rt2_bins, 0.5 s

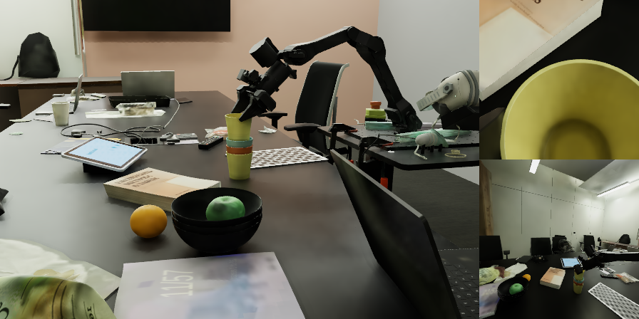R 583 83 187, 72 9 -69, 13 -99 1, 75. Camera 839 1375 400, -19 -95 -25, -98 20 0

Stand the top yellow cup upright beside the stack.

0 125 129 148 128 128 128 46
